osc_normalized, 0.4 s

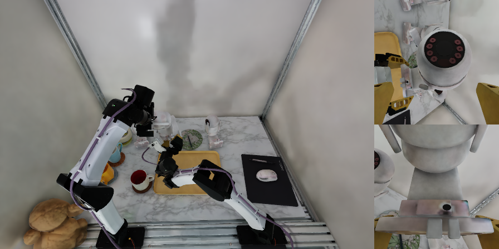R 399 83 208, 96 -25 14, -28 -65 71, 88. L 383 173 354, 64 1 -77, 77 -1 64, 92. Camera -116 -2 841, 69 1 -72, -1 -100 -2

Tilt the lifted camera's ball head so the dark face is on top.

[0.000, 0.000, 0.000, -0.011, 0.003, -0.001, 0.00, 0.000, -0.001, 0.000, -0.008, -0.007, 0.003, -1.00]
